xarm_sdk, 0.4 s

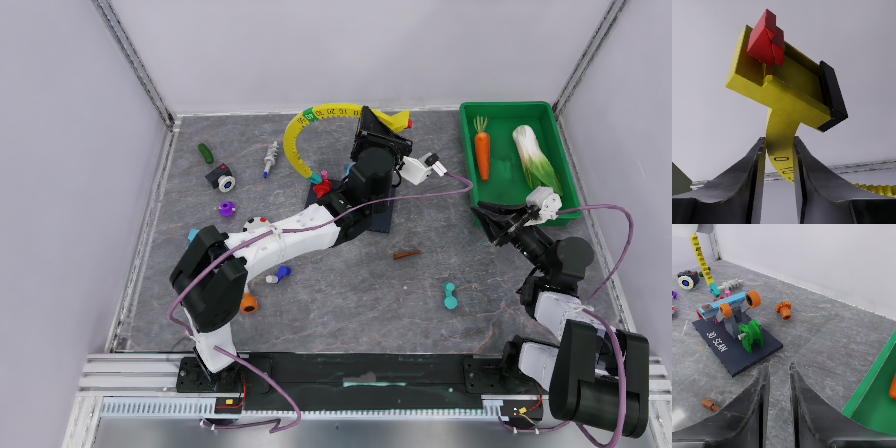R 296 -233 202, 75 64 14, 65 -76 0, 13. L 420 -5 333, 99 -17 -1, 3 23 -97, 20. Camera -149 24 948, 48 4 -88, 1 -100 -4
right.set_servo_cartesian([296.0, -233.4, 202.1, 0.3, -81.8, -139.7])
right.set_gripper_position(140)
left.set_servo_cartesian([420.0, -5.3, 333.3, -90.3, 13.3, -99.7])
left.set_gripper_position(207)

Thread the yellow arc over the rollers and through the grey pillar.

right.set_servo_cartesian([296.0, -233.4, 202.1, 1.3, -81.7, -140.7])
right.set_gripper_position(134)
left.set_servo_cartesian([419.9, -4.3, 339.3, -89.8, 13.2, -99.3])
left.set_gripper_position(45)
